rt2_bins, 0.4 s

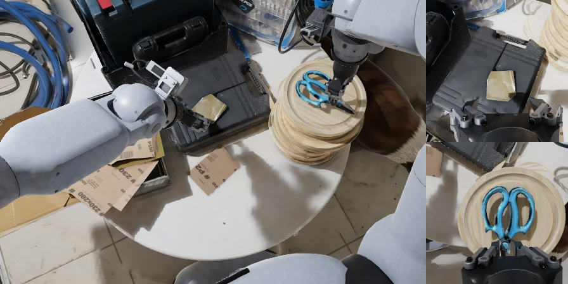R 344 -414 223, -15 -9 -99, 49 -87 0, 22. L 493 -116 155, 21 -45 -87, -91 -41 -1, 90. Camera 129 13 1021, 29 -15 -94, -44 -90 0

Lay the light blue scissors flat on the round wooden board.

0 131 125 123 128 128 128 254 128 128 128 128 128 128 0
